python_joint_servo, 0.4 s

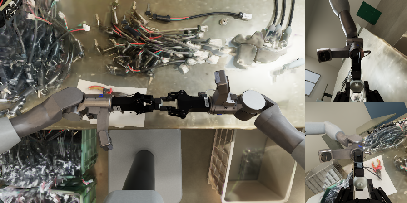R joints 67 62 -116 -89 94 -22 61, 332 -96 125, 3 100 0, 86 -3 -50, 28. L joints -61 39 107 -87 14 -40 22, 331 -76 126, -3 -100 0, -50 1 -87, 28. Camera 316 -66 699, 4 1 -100, -2 -100 -1
right.servo_j([1.166, 1.080, -2.017, -1.555, 1.634, -0.389, 1.065])
right.gripper.move(0.028)
left.servo_j([-1.062, 0.674, 1.864, -1.517, 0.252, -0.705, 0.388])
left.gripper.move(0.028)

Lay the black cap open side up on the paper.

right.gripper.move(0.043)
left.servo_j([-1.062, 0.676, 1.864, -1.520, 0.253, -0.703, 0.390])
left.gripper.move(0.020)
